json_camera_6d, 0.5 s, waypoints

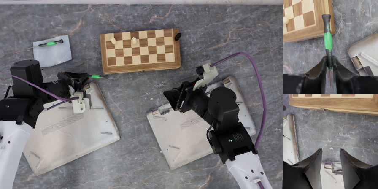R 96 -11 638, -58 -58 57, 80 -25 55, 34. L -187 -56 660, 74 -28 61, -5 88 46, 9. Camera 739, 0 3 -100
{"right": {"position": [0.096, -0.011, 0.638], "rotation": [0.170, -0.773, -0.611, 0.799, -0.255, 0.545], "gripper": 0.034}, "left": {"position": [-0.187, -0.056, 0.660], "rotation": [0.667, 0.375, -0.644, -0.049, 0.884, 0.464], "gripper": 0.009}}

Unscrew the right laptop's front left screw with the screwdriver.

{"right": {"position": [0.008, 0.013, 0.607], "rotation": [-0.198, -0.192, -0.961, 0.415, -0.905, 0.095], "gripper": 0.034}, "left": {"position": [-0.067, 0.015, 0.632], "rotation": [0.569, 0.676, -0.468, -0.178, 0.657, 0.733], "gripper": 0.000}}
